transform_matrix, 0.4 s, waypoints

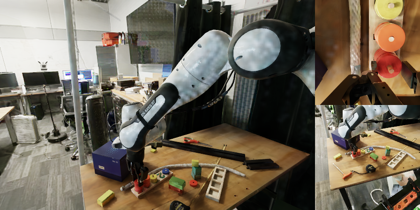R 636 126 57, -2 0 -100, -100 5 2, 36. Camera 136 456 551, 71 -65 -26, -68 -73 -3
matrix: -0.047 -0.999 -0.024 0.636 -0.999 0.048 -0.003 0.126 0.004 0.024 -1.000 0.057; gripper: 0.036

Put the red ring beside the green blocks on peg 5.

matrix: -0.047 -0.999 -0.022 0.638 -0.999 0.047 -0.003 0.126 0.004 0.022 -1.000 0.057; gripper: 0.024
